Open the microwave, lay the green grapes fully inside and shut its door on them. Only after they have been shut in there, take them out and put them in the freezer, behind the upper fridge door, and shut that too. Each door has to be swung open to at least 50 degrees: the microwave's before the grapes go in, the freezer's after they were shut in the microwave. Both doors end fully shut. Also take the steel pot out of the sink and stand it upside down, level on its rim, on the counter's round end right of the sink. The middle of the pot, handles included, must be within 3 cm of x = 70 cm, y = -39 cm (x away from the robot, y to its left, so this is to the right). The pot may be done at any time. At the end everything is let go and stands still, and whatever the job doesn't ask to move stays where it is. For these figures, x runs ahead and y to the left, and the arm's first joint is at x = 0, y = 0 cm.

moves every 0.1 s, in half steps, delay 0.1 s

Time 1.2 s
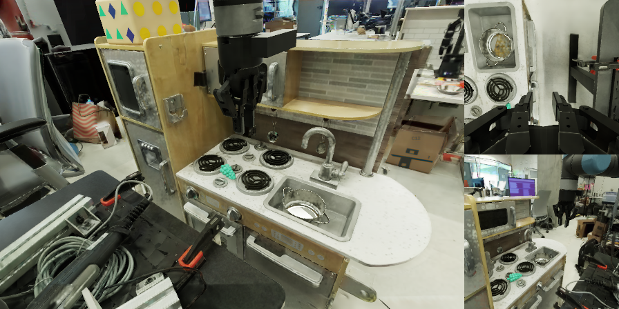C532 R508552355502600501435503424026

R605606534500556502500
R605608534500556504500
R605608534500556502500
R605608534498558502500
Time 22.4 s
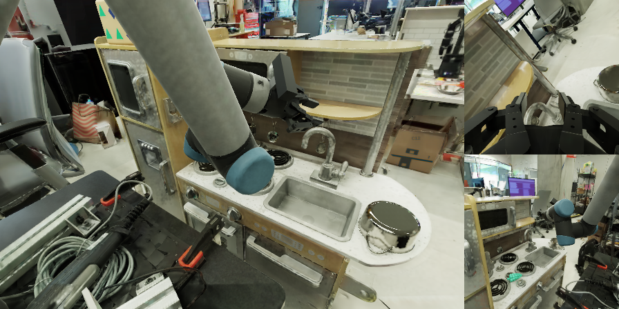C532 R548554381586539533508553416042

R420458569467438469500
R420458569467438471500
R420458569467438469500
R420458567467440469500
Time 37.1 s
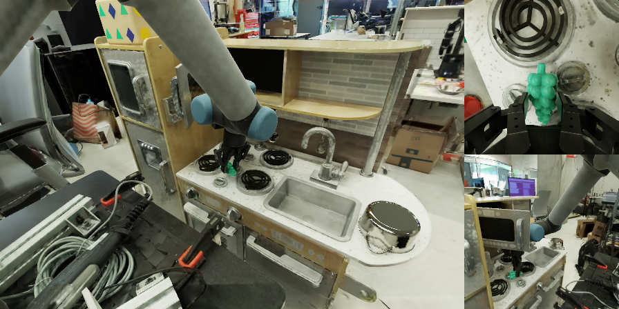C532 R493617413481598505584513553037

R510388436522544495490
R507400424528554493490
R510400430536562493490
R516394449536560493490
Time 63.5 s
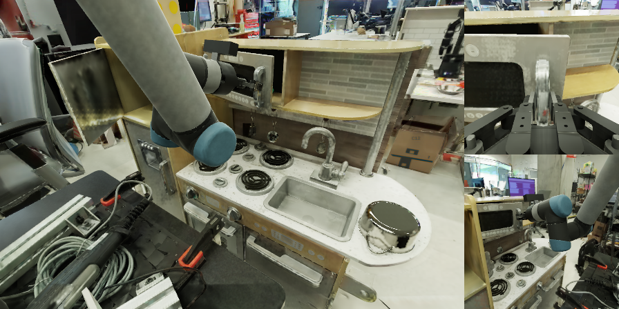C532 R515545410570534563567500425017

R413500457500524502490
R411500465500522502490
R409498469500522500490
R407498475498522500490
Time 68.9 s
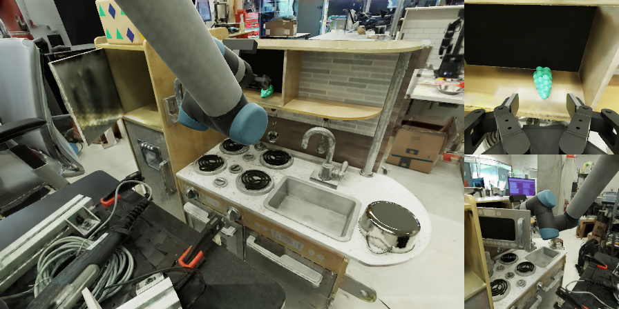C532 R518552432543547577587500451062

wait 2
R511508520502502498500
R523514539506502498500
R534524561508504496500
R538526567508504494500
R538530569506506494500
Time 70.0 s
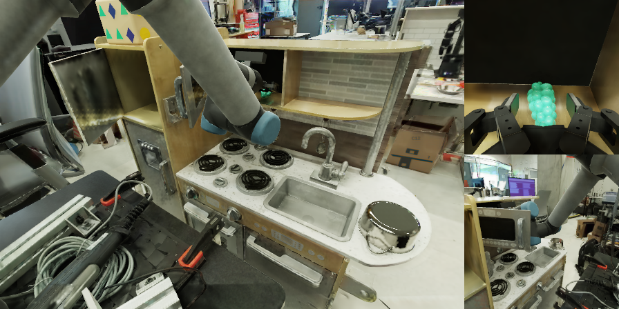C532 R529561451550541576584500445062

R513516524
R508510512
R502504506
R498500500500500500460
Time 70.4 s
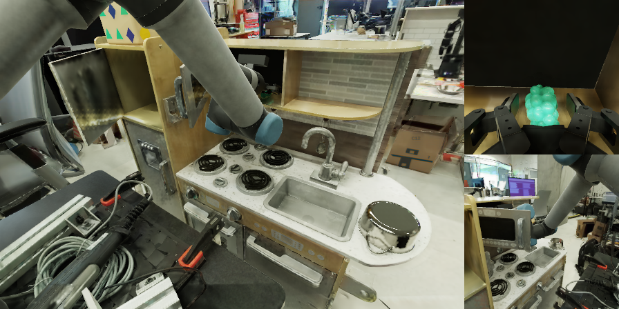C532 R531563454550541576583500445062

R498498500500500500460
R498498500500500500460
R498498500500500500460
R500498500500500500461
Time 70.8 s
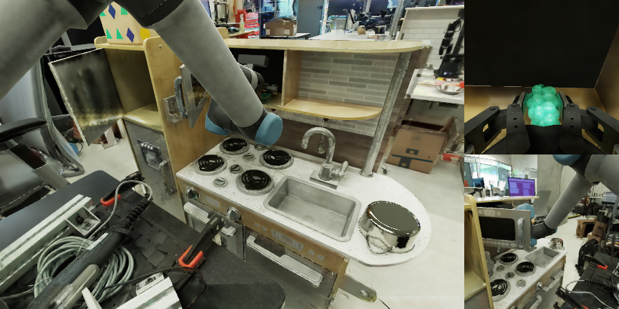C532 R531563454550541576583500445039

R500498500500500500461
R500498500500500500461
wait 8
R490480486500496500490
R479462469500494500490
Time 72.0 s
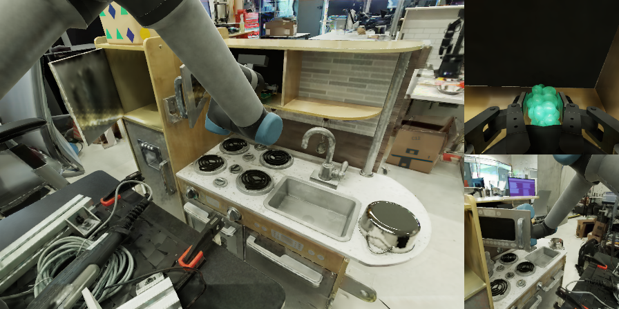C532 R531562454550541576583500445039

R462448429496490502490
R453448400492490504490
R444450370490490506490
R443454364488492506490
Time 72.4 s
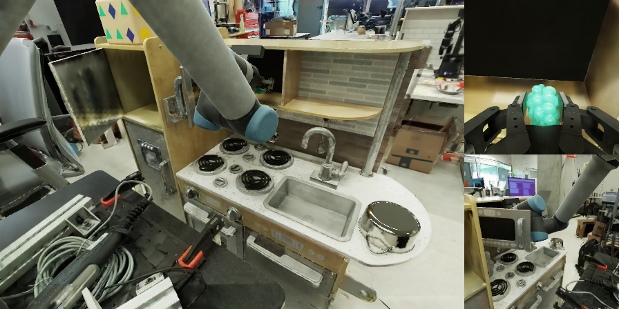C532 R523554440545545577587500450039

R439468358488494508490
R437476358488498506490
R435488358490502506490
R435494358490504504490
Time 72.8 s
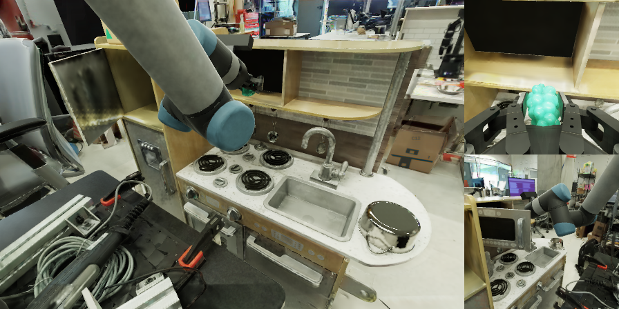C532 R511549414540553575588500452039

R435498358492504506490
R433498358490504504490
R419498367490502506490
R406502379488500506490
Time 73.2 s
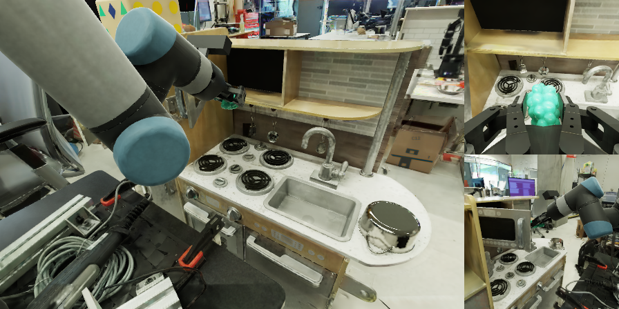C532 R496549385540560569587500450039

R381506406488498506490
R366508427488496506490
R353512471492490504490
R350516499494488504490
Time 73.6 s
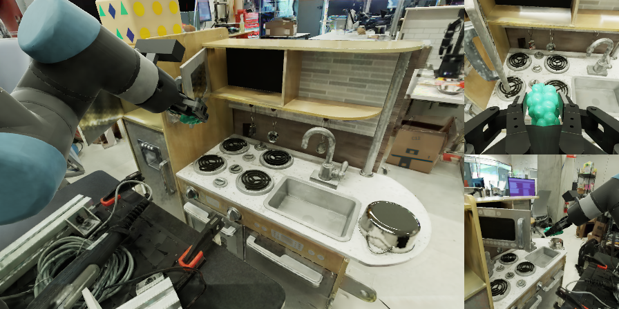C532 R475550371536566566587500452039

R358520549500484500490
R369520576506484498490
R380522602512484496490
R386522608512484494490
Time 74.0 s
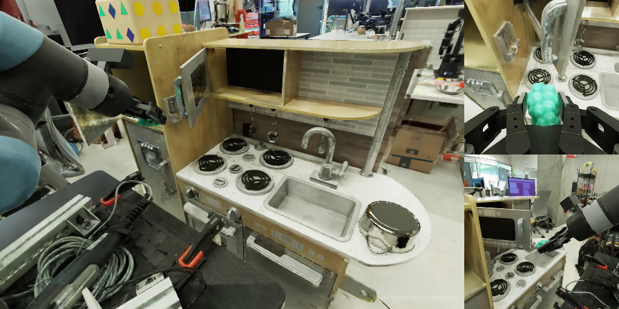C532 R449553380530565570592500460039

R396522620512486494490
R406524627512488494490
R419526637514494494490
R431526642516496495490
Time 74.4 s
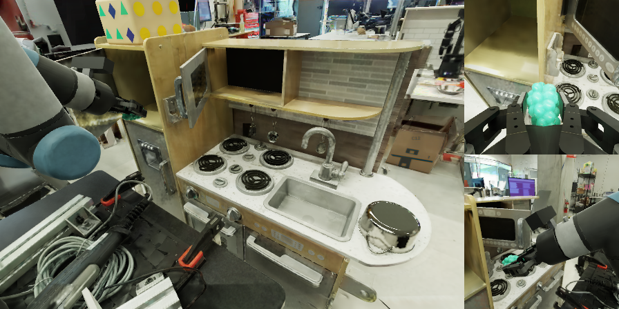C532 R428558405526557578595500469039

R445526644516500495490
R453524642514502496490
R466522613510502496490
R473518581508500498490
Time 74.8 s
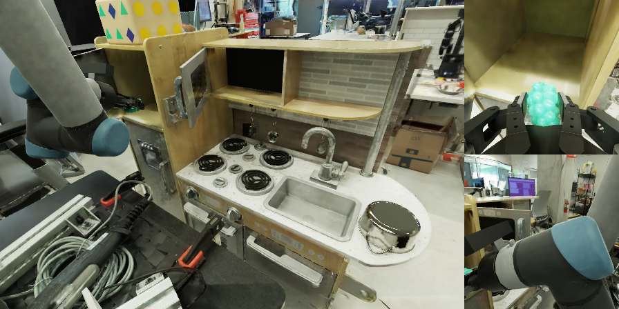C532 R420561428527550582595500468039

R489512538
R495508518
R502504502
R500504502
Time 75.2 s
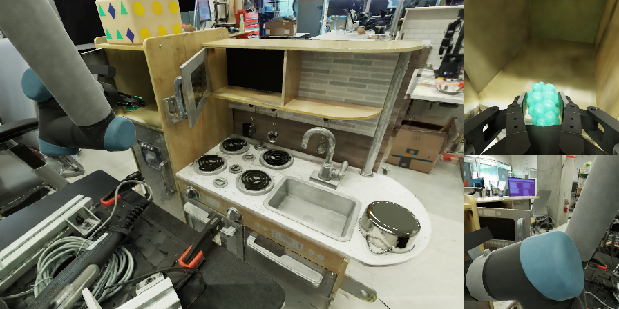C532 R418562435528547584595500469039

R500504502
R500504502
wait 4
R507510518
R515520537
R524534567
R527542581
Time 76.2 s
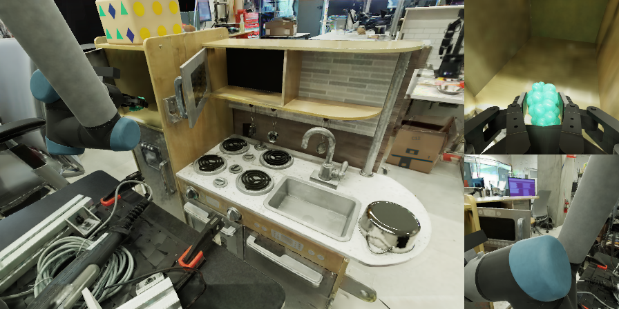C532 R419565440528547584595500468039

R529544585
R527542575
R520532555
R515526537
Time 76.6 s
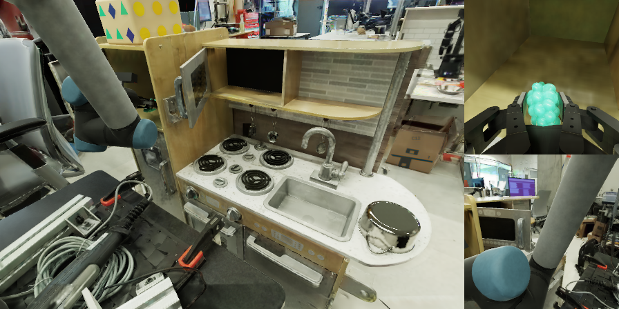C532 R424573456528547584595501468039

R509520524
R509522522
R509520520
R509520518
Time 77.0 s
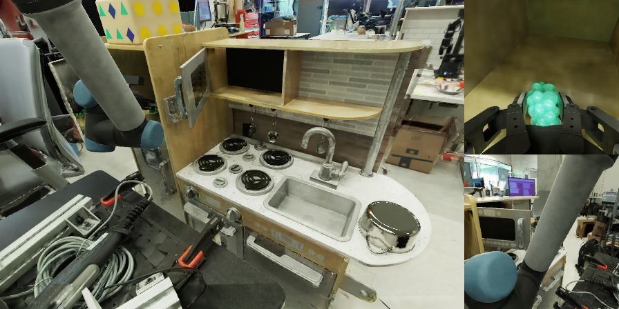C532 R426576459528547584595501468039

R506512510
R504506504
R502502500500500500523
R502502500500500500523
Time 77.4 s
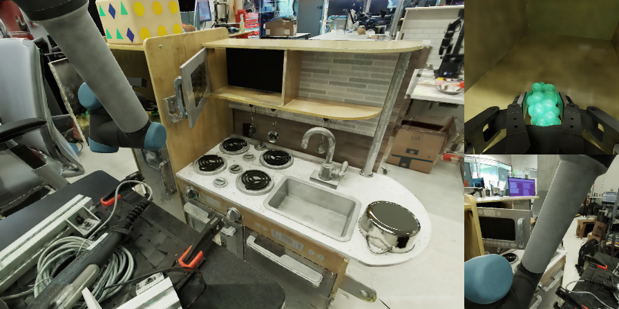C532 R426577461528547584595501468039

R500502500500500500523
R500500500500500500518
R500500500500500500505
hold
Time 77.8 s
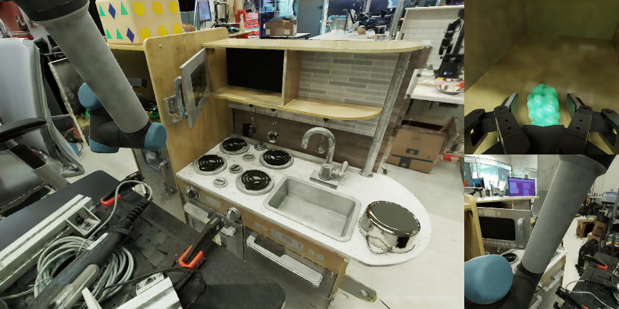C532 R426577461528547584595501468062

hold
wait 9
R495490484
R489480466
R478462435
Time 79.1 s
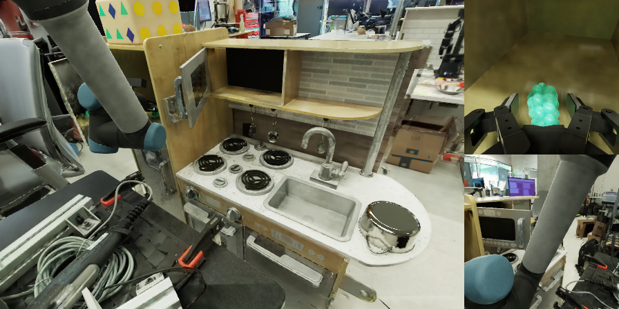C532 R426577458528547584595501468062

R471448419
R467440409
R467438411
R474450429
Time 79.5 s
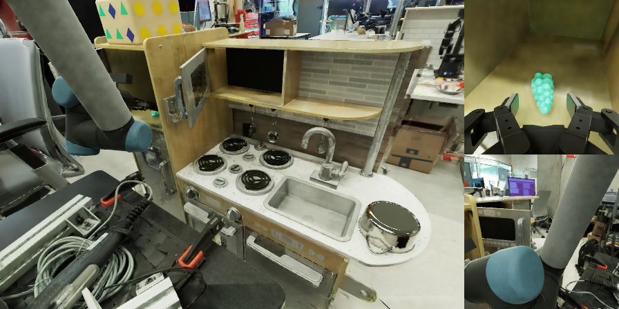C532 R421569445528548583595500468062

R480460447
R491478474
R494486488
R498492500
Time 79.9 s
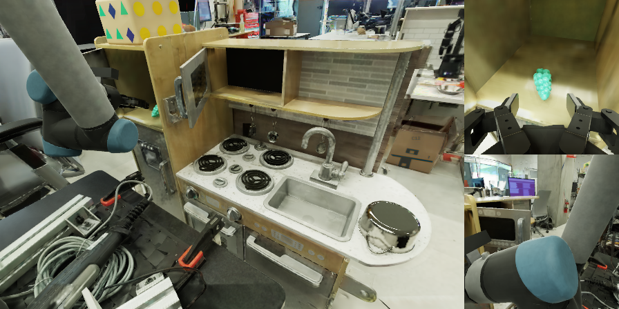C532 R418564436528548584595500468062

R498494500
R500494500
R500494500
hold
hold
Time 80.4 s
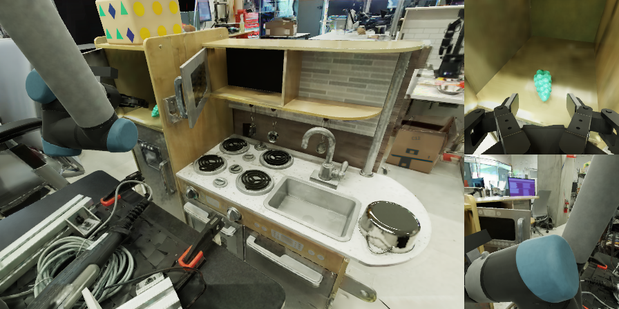C532 R418563436528547584595501468062

hold
hold
R498484486494502500460
R497466472490502502460
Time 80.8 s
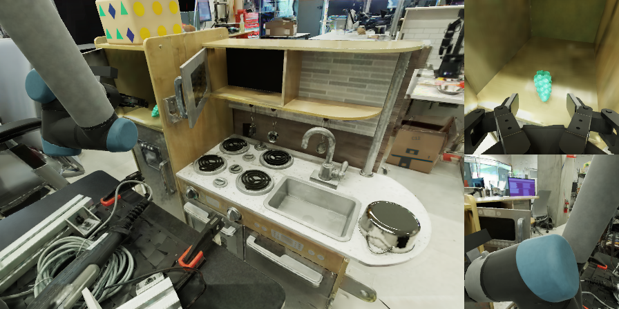C532 R418563436528547584595500468062

R494428446480504505460
R490406430476504509460
R483382423470506511476
R474378429470508513485
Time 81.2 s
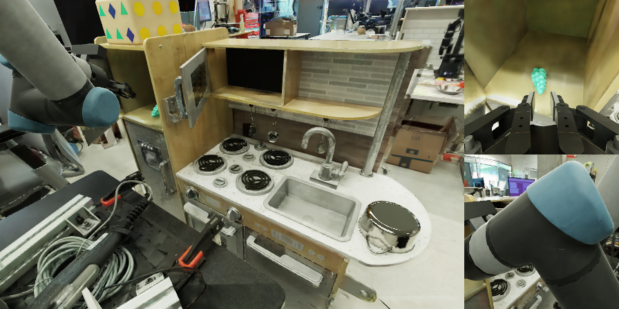C532 R417550426528559576594500466016

R460372443468510513495
R450370454468510513500
R435374466468510513500
R427376469469510515500
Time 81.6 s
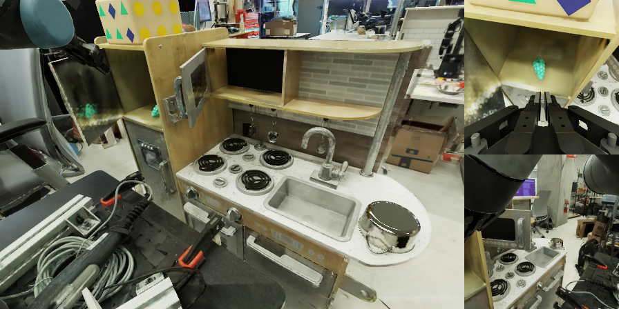C532 R407524414525578557592500460006

R400410487474512513494
R380440502476512511514
R369486518482512507500
R377510522486510508505
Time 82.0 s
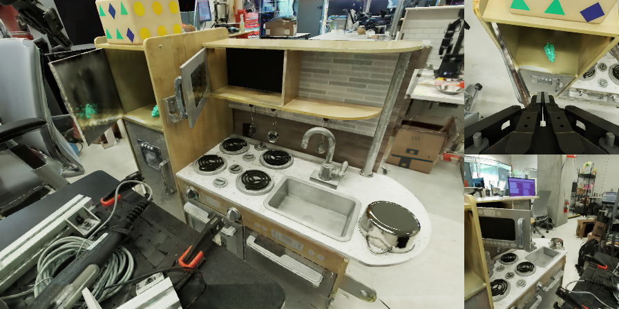C532 R390512413523587543589500454007

R421548517494506504493
R462570509500502500486
R498574504
R502566502502500498500
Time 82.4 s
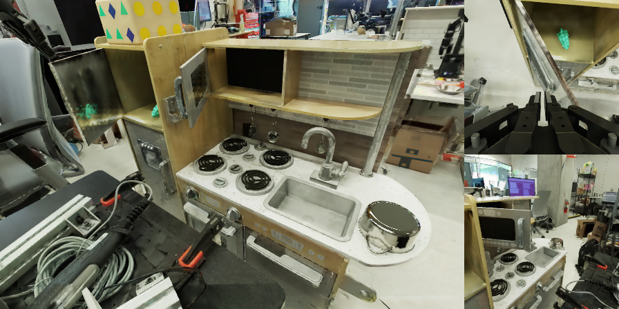C532 R377522415523589540587500451006

R504538502
R502520500
R516506501
R530506499502500498494
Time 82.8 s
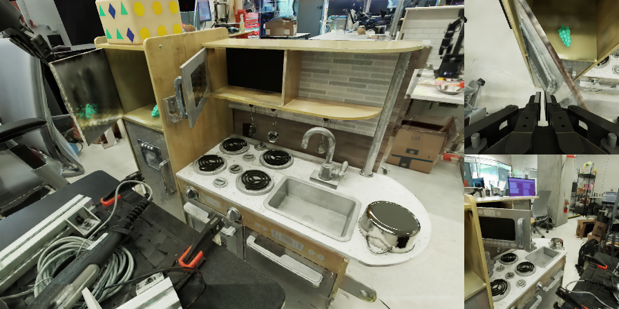C532 R378526415523588541587500451006

R554504496506500496514
R568502492512500492500
R592500495516500491505
R604498500520500489493
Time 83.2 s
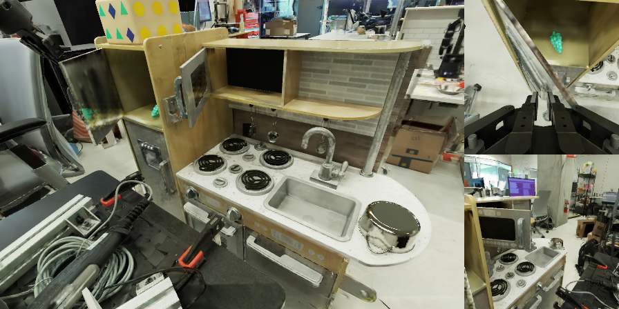C532 R388526414526585545587500451017

R614498512520500487486
R611498520522500487500
R607500536520500487500
R603502544520500489500
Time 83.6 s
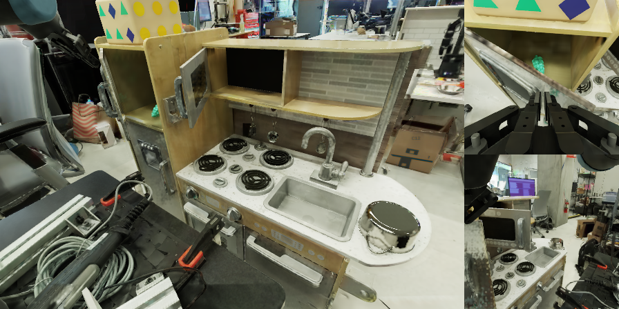C532 R407525417532576556587500450006

R589504545518500489500
R577506541518500491494
R549506530510500492514
R531508521506500496500
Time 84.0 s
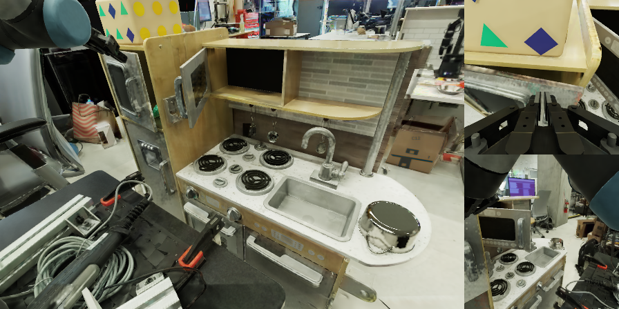C532 R423525424537566565587500450004

R516506515500500498505
R513506516500500500493
R508504510498500500486
R506506506
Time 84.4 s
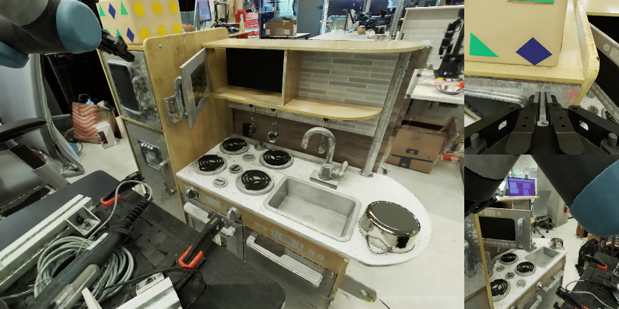C532 R426525427538564566587500450006

R502504502
R502504502
R502502502
R502502502
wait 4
R491500480
R481500457
R511500426506510496494
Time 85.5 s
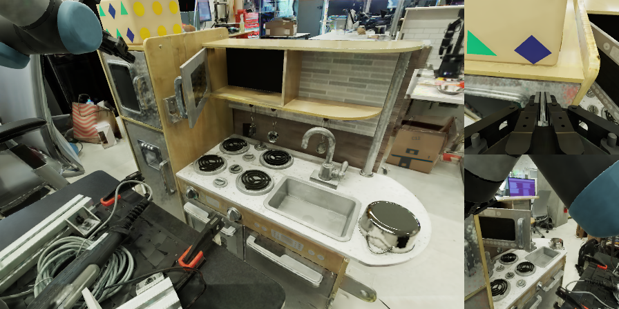C532 R425526425538565566587499450006

R547502410510520492514
R599506419516530489500
R624508440516534489505
R638518495516532489493
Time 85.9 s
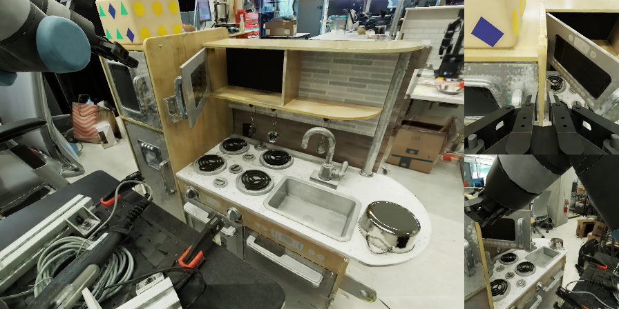C532 R436527411550558564580499439017

R633528531512526490486
R619526538506514494500
R607518518504506496500
R600506497502496498500
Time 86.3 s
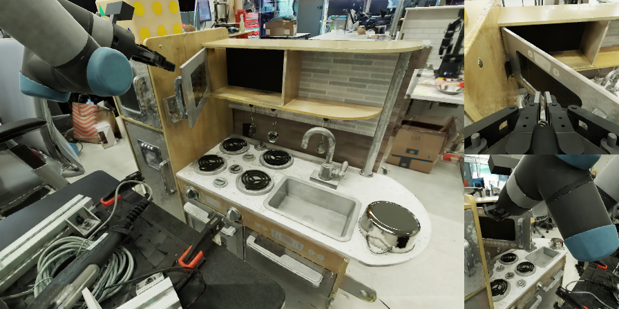C532 R462531415562551560570499429006

R600504491502492500500
R602498494500490500494
R602498500500492500514
R602498510500492500500
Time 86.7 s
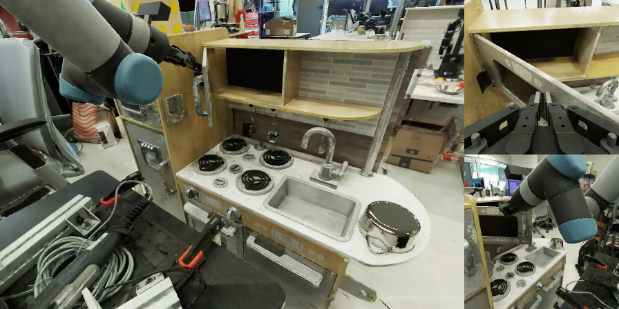C532 R478531414559550563573500432004

R600500515500492500505
R597500527500492500493
R595500535500492500486
R591500545500492500500
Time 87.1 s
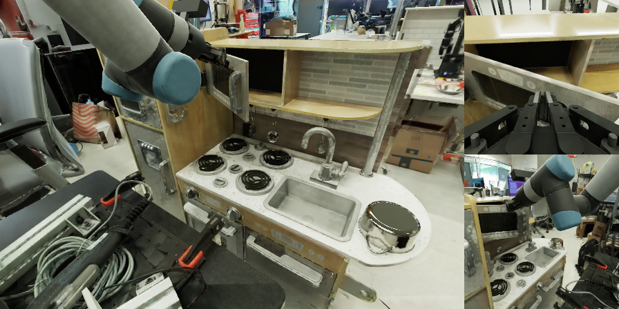C532 R497531418556550566577500436007

R588502551500490500500
R574502549498492500500
R563502544498492500500
R539502531
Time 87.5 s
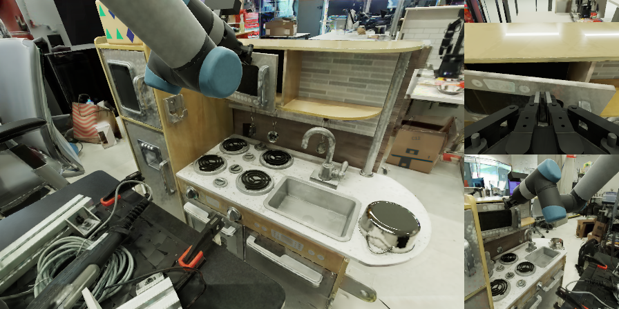C532 R512531427552550569580499440006

R527504525
R515504517
R512502514
R504502508
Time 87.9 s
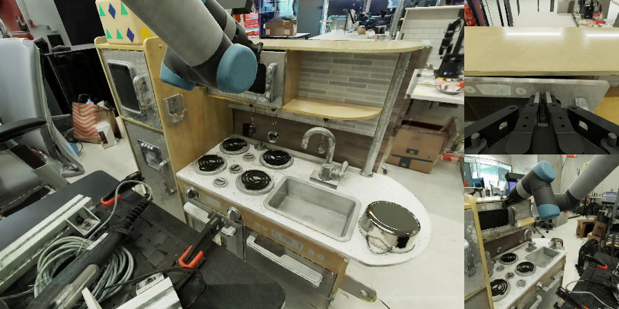C532 R517531431551550570581499441006

R500502504
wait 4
R500500502
R502500502
hold
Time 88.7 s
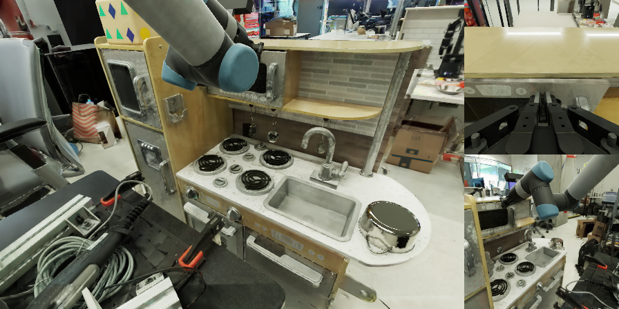C532 R518531432551550570581499441006

hold
hold
hold
R485492477500498500540
R467486457500498500540
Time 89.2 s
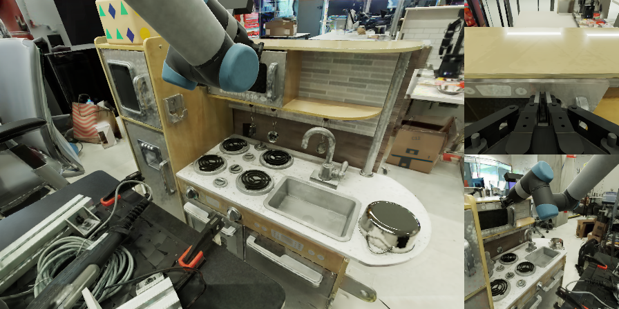C532 R517531432551550570581499441006

R441470418502500500540
R426460395502500500540
R433460402502500500540
R450468428500500498540
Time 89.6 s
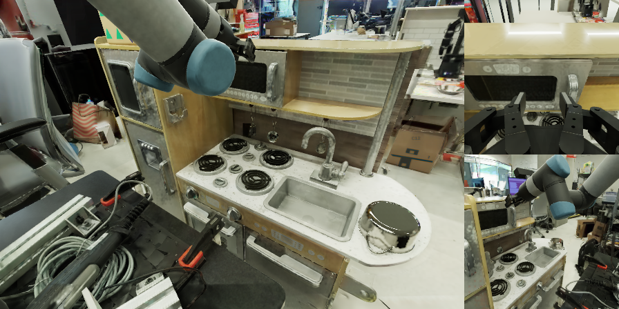C532 R507527417550551570581500442051

R477480465500500498528
R489488484500500498516
R500494498
R500494498
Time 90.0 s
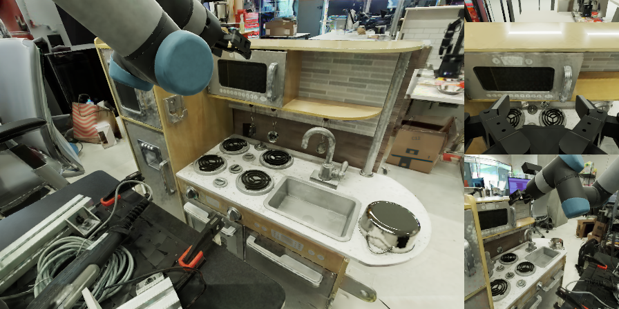C532 R502525411550551570581500442085

R500494498
R498494498
hold
hold
